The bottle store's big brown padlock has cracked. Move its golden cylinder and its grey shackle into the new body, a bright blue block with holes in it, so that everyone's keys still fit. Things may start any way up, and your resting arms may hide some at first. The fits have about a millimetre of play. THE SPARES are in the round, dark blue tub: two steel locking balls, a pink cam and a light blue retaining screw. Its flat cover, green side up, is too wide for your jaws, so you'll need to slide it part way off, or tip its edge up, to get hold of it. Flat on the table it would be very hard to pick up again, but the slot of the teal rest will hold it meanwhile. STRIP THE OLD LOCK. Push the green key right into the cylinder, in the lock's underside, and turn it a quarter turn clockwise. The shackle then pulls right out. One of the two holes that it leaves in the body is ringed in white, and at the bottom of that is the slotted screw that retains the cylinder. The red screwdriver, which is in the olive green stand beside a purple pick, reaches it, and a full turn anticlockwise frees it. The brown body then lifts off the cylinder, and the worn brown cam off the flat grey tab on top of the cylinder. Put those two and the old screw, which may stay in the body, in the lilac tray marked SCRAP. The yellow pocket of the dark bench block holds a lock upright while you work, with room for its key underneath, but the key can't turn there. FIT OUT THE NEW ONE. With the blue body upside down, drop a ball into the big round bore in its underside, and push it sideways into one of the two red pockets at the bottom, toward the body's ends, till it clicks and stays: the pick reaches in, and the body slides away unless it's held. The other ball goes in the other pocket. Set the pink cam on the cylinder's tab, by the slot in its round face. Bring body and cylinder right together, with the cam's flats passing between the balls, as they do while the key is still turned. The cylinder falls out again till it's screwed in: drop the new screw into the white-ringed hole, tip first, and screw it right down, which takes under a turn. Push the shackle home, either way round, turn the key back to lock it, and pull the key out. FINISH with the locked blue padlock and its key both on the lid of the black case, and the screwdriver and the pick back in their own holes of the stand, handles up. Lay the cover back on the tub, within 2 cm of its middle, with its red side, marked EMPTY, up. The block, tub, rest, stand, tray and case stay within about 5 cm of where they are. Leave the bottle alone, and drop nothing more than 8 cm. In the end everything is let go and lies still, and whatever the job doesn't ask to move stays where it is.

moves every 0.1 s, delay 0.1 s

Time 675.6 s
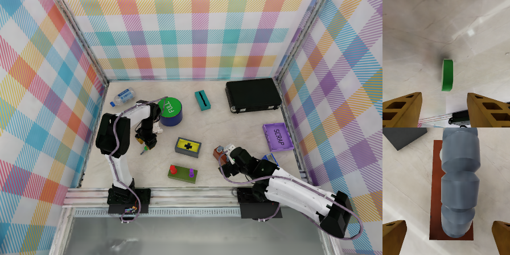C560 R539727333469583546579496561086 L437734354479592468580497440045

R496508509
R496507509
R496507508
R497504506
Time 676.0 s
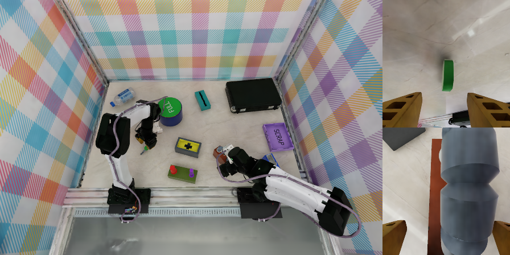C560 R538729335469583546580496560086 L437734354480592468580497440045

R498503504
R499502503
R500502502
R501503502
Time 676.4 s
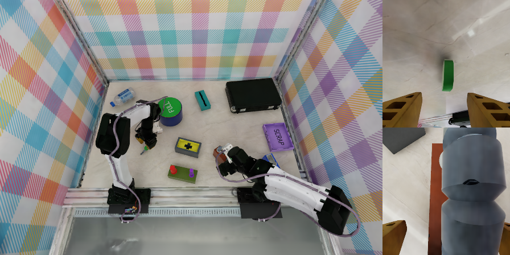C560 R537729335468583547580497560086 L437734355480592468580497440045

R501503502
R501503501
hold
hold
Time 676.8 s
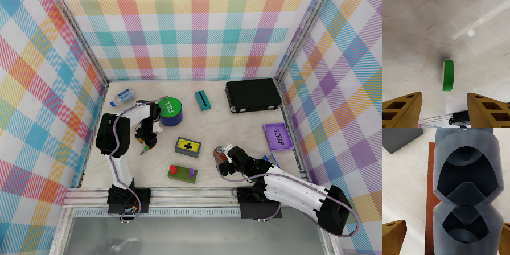C560 R537730336469583547580496560086 L437734355480592468580497440045

hold
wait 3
L501506499500506500500
L501511498500511500500
L501516498500510500500
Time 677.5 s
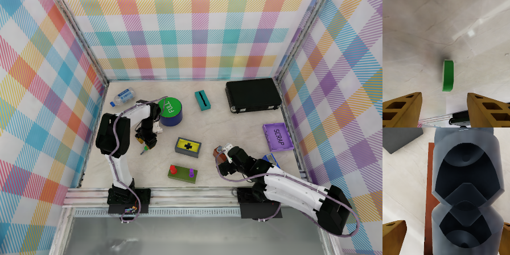C560 R537729336469583547580496560086 L437734355480593469579497439045

L499518496499508501500
L498517496499506502500
L497517496499505502500
L497517495499504502500
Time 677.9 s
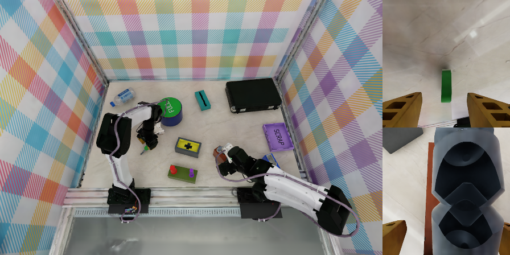C560 R537729336469583547580496560086 L438738355479593471576497435045

L497517495499504502500
L497517495499503502500
L497514495498503502500
L497511494498503502500
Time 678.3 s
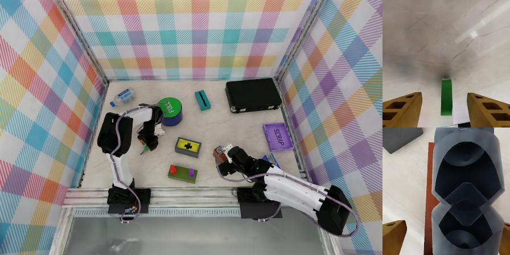C560 R537730336469583547580496560086 L438741355479593471576497435045

L497508494498503502500
L496507494498503502500
L496507493498503503500
L496506493498503503500
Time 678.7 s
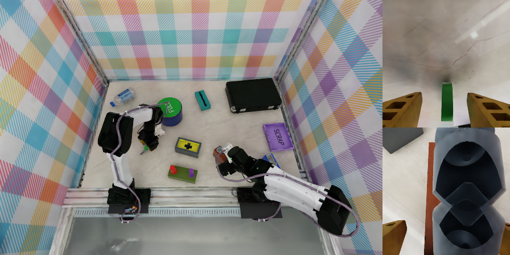C560 R537730336469583547580496560086 L438741355479593471576497435045

L497505494498503502500
L498503497
L499502499
hold
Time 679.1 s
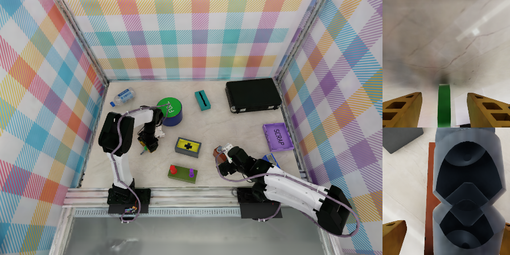C560 R537730336469583547580496560086 L437742354477593470574497433045

hold
hold
hold
R500500500500500500460 L500500500500500500460
R500500500500500500460 L500500500500500500460
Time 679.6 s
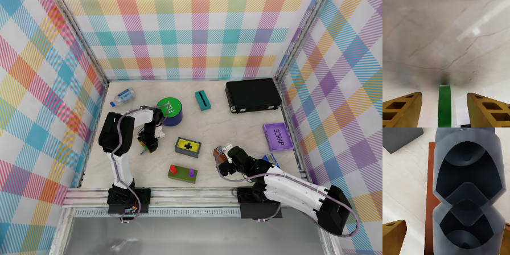C560 R537730336469583547580496560066 L437743354477593470574497433023

R500500500500500500460 L500500500500499500478
R500500500500500500460 L500500500500499500492
R500500500500499500460 L500500500500500500492
R500500500500499500460 L500500500500500500492
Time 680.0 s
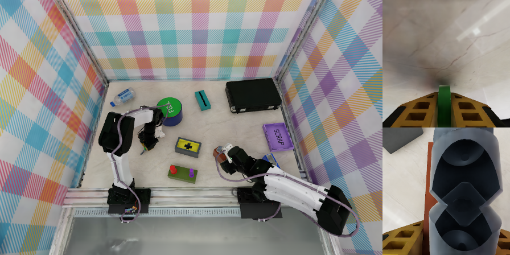C560 R537730336469583547580496560040 L437743354476593470574497433009

R500500500500499500460
R500486500 L500485500
R500473500 L500471500
R499456500499500501490 L504459500502497498492
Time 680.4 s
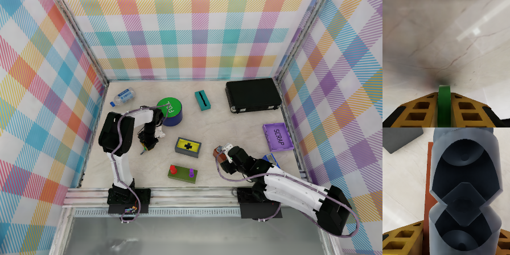C560 R538729335470584546580496560040 L437742353476592469574497433009

R497443502 L508449502504495495492
R486443512500502511490 L516451503509491490492
R477450519499504520490 L524458502511486486492
R473461523498505524490 L530466501511483482492
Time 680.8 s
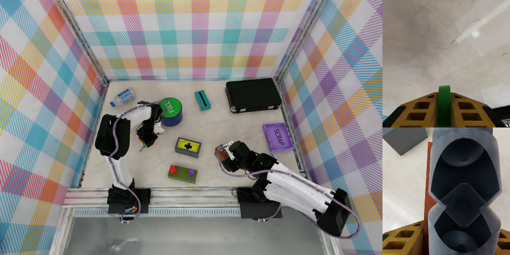C560 R538719336469586541581502558040 L439732355481595474576498435009

R468463523498504527490 L534470503512482480492
R461455529501503532490 L536471506512481478492
R457445536504504536490 L538471509514481476492
R461445534509503531490 L530478508511485481492
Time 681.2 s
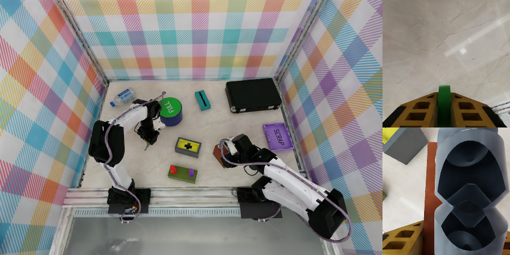C560 R536720338459586531584522549040 L447726356499598482585491447009

R461443535510502531490 L530478509511485480492
R462441536509502533490 L533477510511484479492
R464440540508504535490 L537473513513483476492
R468443535510502529490 L530474512512487480492
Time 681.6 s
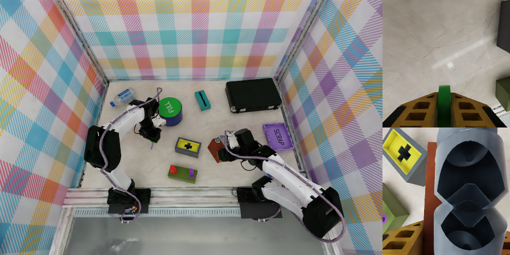C560 R531717344446578531582541540040 L453722358515598490589482458009

R468439534512501530490 L532472514512487478492
R469438535511501532490 L533471515512486477492
R470436539510503535490 L537468517513484474492
R471435539509502536490 L539464520514484472492
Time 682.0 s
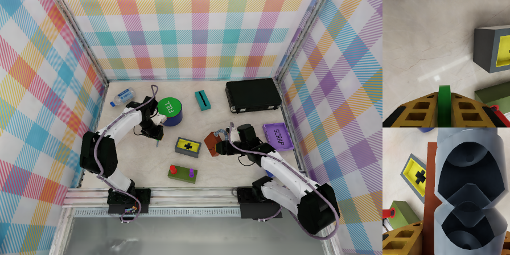C560 R527712351434567534575558532040 L460718360529596500591472468009

R472434536509501536490 L540462522514484470492
R474434533509500536490 L540461524514484469492
R476435531509500536490 L540459524514484469492
R478436528509499536490 L540457526514485469492
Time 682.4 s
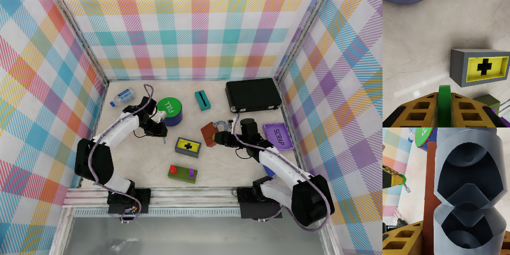C560 R524705359422550538560577522040 L467713364546588512588456480009

R481436526508499536490 L540455527515485468492
R482433524509498535490 L539454529516485468492
R484430522510498535490 L537453530516485468492
R486428520511498535490 L536451532518485468492
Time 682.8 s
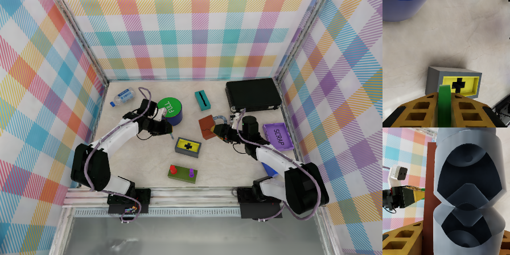C560 R521700366414532540539592511040 L475710368559576526580441491009

R488428518512499534490 L535449533519485468492
R491430514514499531490 L533447531520485468492
R493431510515499528490 L531444531522484468492
R495437504517498521490 L526441530523483469492
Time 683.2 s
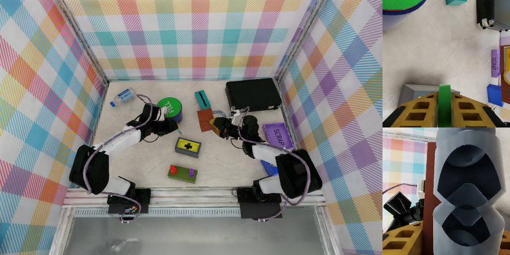C560 R519694372410513543515599503040 L483709373568561541567426499009

R497444501518498516490 L522438530524482469492
R498452498518498511490 L518434528525481469492
R498458498517498508490 L515432525526481469492
R498463498517498506490 L511431520526481468492
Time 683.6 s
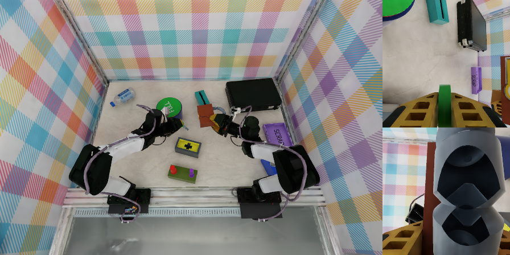C560 R519689373410504543507600505040 L488705377569543557553415500009

R498464499516499506490 L507431516525481468492
R499465499516499505490 L503431512524482467492
R499469500514499504490 L500432508523482467492
R499473500513500504490 L495434504521482466492
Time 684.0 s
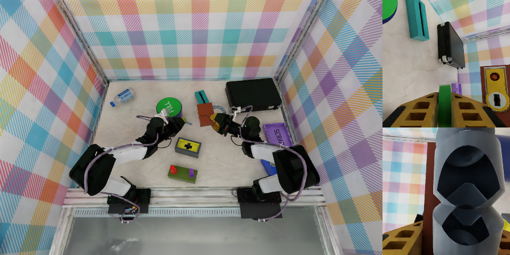C560 R518686372409500542504599510040 L490698378565522573536407495009

R499476500511500503490 L492436499520482466492
R500480501509500503490 L487437496519483466492
R500486502506501502490 L485439495518485467492
R500491501503501501490 L484443496517487470492
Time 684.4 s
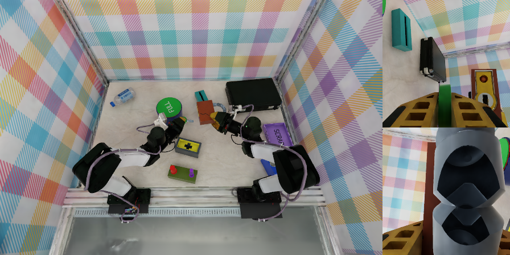C560 R518681372409494541502598518040 L489692376556503583518402491009

R500497501 L490448499515491476492
L496453500513494480492
L501458500511496484492
L504461500510497486492
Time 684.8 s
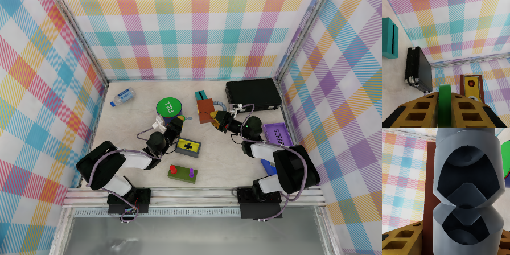C560 R518680372409493541501598520040 L487689375550493586509401487009

L505461501510498486492
R500502501 L506458503510498486492
R500503502 L504456503511499486492
R501503502 L503455502511499486492
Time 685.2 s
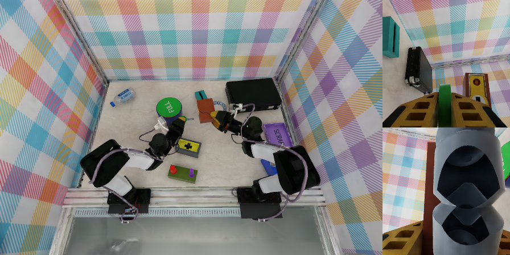C560 R518679372409492541501598520040 L489689375549493587509401487009

R501503502 L501458502510499487492
R500503502 L501459501510500487492
R500502501 L501459501510500487492
L501459501510500487492
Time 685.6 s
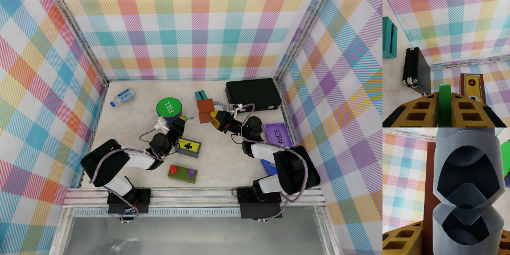C560 R518680372409494542502598519040 L489688375548491587507401486009

L501463501509500489492
L499472499507500491492
L498482498505500494492
L498489498503500497492
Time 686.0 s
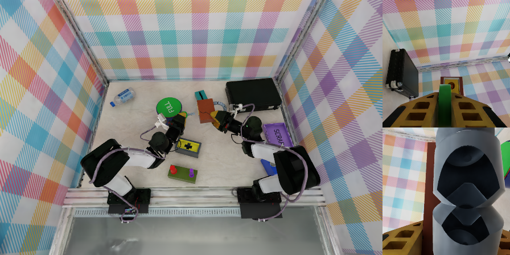C560 R519680372409494542502598518040 L490680376547482587499402480009

L499493499
L500497499
L499497499
L500497499
L499498500
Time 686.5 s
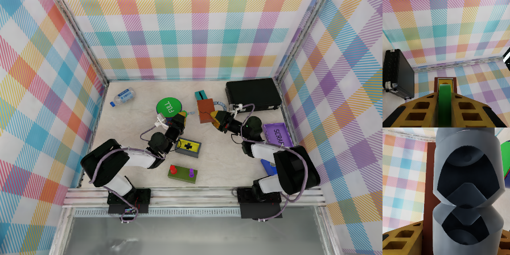C560 R519680372409494542502598518040 L489679376547480586498402479009

hold
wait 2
L503501501
L506502501499501501492
L509502502
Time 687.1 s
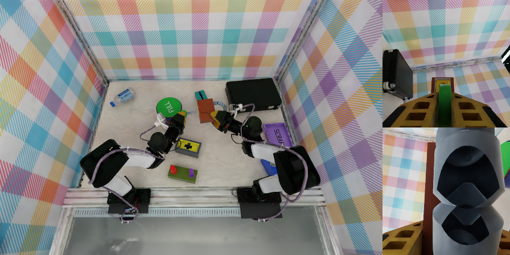C560 R519680372409494542502598518040 L490678376546479586497403478009

L511505502497501502492
L509509502496500503492
L506513502496500504492
L503515503496500504492
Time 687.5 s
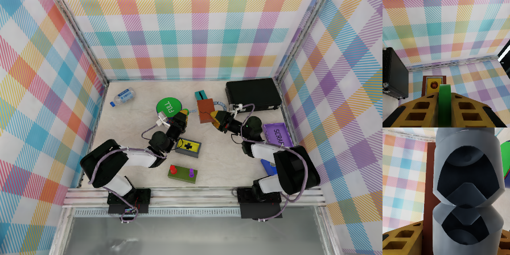C560 R519680372409494542502598518040 L492676375547478585496403477009

L502514503496500504492
L502513503496500503492
L502513502497500503492
L502510502497500502492
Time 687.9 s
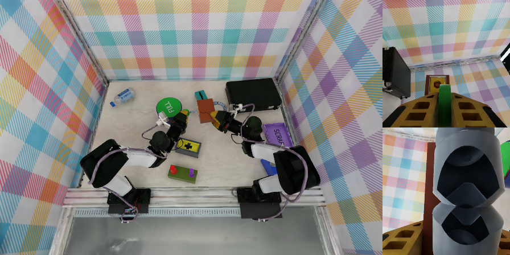C560 R519680372409494542502598518040 L492677376547479586497402478009

L501509502
L501508502
L501507501
L501504501
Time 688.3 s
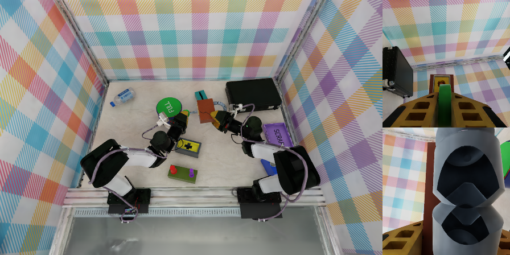C560 R519680372409494542502598518040 L492678376548482586498402480009

hold
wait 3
L502499501
L504499501
L506499501
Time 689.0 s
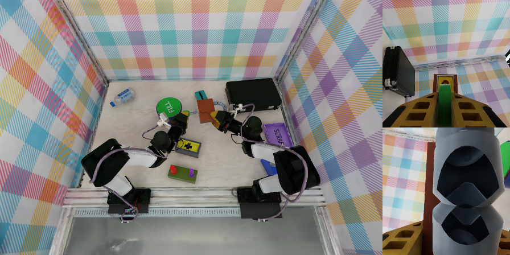C560 R519680372409494542502598518040 L493679376547482586498402481009

L507499500
L508499500
L508499500
L508499500
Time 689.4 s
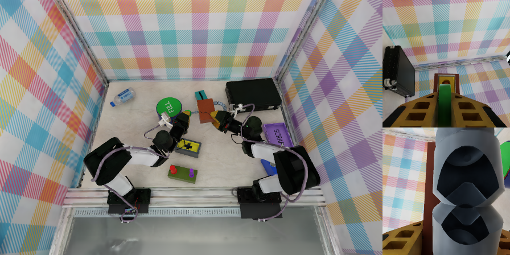C560 R519680372410494542502598518040 L495679377547483586498402481009

L508499500
L506499499
L504499499
L502500498
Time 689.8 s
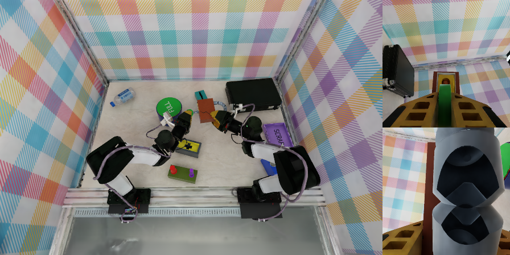C560 R519680373410494543502598518040 L496679377547482586498402481009

L502500498
L502500498
L502500498
L501499499
L501499499
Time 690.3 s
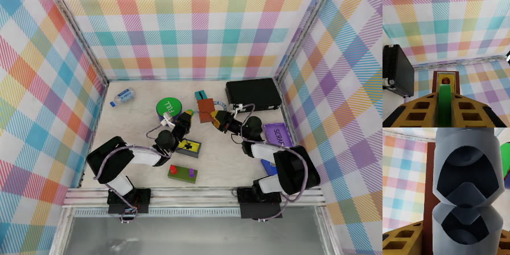C560 R519680373410494543502598518040 L497679377547482586498402481009

hold
L504499500
L507499501
L506499501
L506499501
L506499501
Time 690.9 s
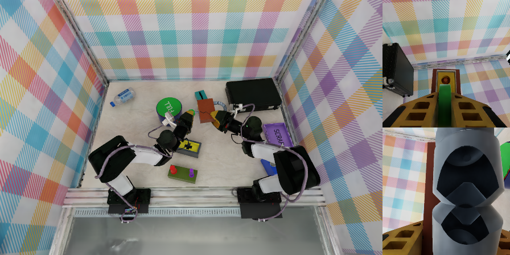C560 R519680373410494542502598518040 L498679377547482586498402481009

L507499501
L507500501
L508500501
L507500501
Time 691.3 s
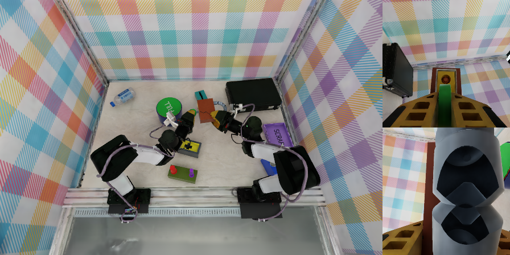C560 R519680373410494543502598518040 L500679378546482587497402481009

L506500500
R498500498 L505500499
R498500498 L504500499
R498500498 L504500499
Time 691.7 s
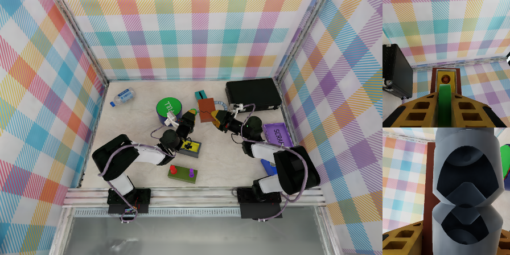C560 R519680373410494544502598518040 L500679378545482587498402481009

R498500498 L504500499
R498500498 L504500499
R498500498 L504500499
R498500498 L504500499
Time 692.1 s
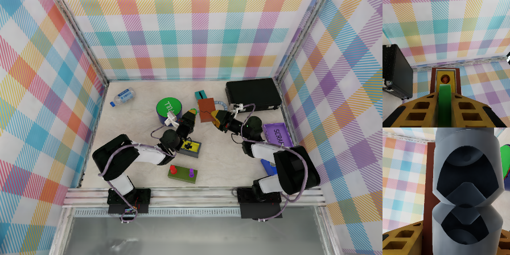C560 R519680373410494544502598518040 L501679378546482587498402480009

R498500498 L503500499
R499500498 L503501498
R499500498 L503501498
R499500498 L503500498
R498500498 L503501499
R499500498 L503501499
R499500498 L503501499
R499500498 L503500499
R498498498492498499490 L503500499
R498496499484498498490 L502501499
R498495499477498497490 L502501498
R498495500472498496490 L501501498
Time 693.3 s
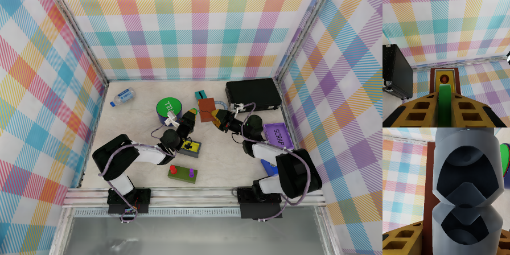C560 R520679374411499545504599510040 L501678379546481587498402480009

R497497500470498496490 L501503498
R497499500468499496490 L500505498
R497499500467499497490 L501505497
R498499500467500497490 L501505497
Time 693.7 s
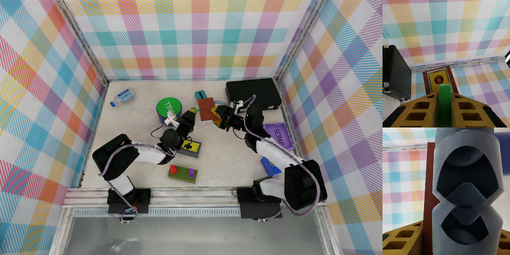C560 R519677375411514543508599485040 L501678379545481587497402480009

R498500500467500497490 L501505496
R499500500467500496490 L502505496
R499500500467500497490 L502505496
R498501501466500497490 L501505496
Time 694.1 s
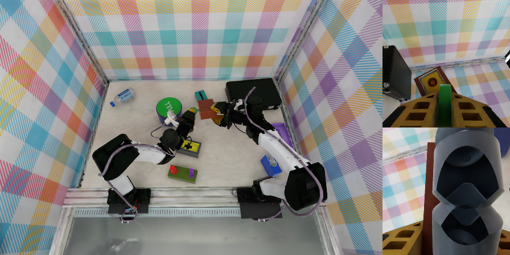C560 R519676375412529538512590459040 L500678379545481587497402480009

R498502502466500497490 L501505496
R498502502466500497490 L501505496
R499503501466500498490 L502505496
R500504501466500498490 L502505495499503501492
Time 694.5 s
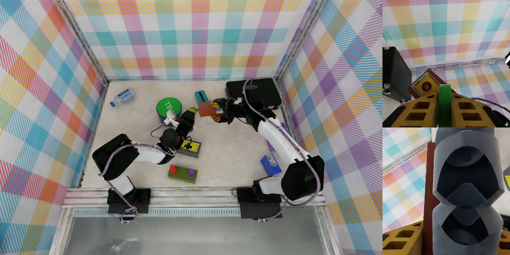C560 R518676377414542528516575436040 L500678380544481588498402480009

R500504501466500498490 L503504494499503501492
R500504501465501498490 L503504494499503501492
R501504500465501498490 L503503494499503500492
R501504500465501499490 L503502493499503500492
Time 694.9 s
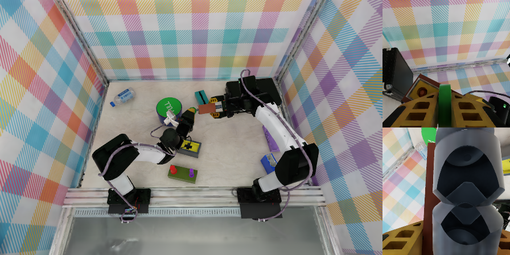C560 R518676378416552516518555418040 L500679380543482588499402481009

R501504500465502499490 L503502493500504500492
R502504500464502499490 L503501493500504500492
R502504499463502499490 L503500492500504499492
R502505499462503499490 L503500492500504499492
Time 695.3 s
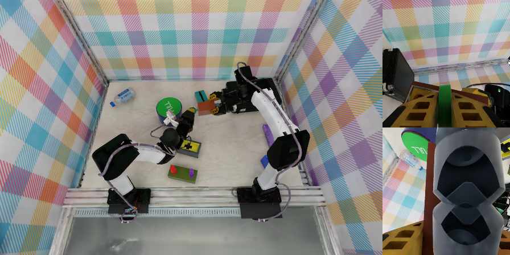C560 R517676380419559502520531407040 L499679380543483589499402481009

R502505496470503501490 L504500492500504499492
R503505493477503502490 L504500491500505499492
R503504492482503503490 L504499491501505499492
R503503493483503503490 L504498491501504499492
